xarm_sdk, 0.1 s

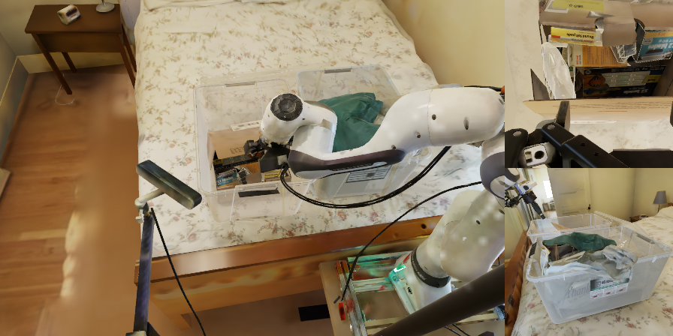R 357 475 254, 37 5 -93, -13 99 0, 88. Camera -293 587 1103, 57 -6 -82, -10 -99 0
arm.set_servo_cartesian([357.0, 474.9, 253.7, 179.8, 22.0, -172.5])
arm.set_gripper_position(850)

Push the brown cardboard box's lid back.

arm.set_servo_cartesian([361.9, 472.8, 241.7, 179.9, 22.4, -172.4])
arm.set_gripper_position(465)
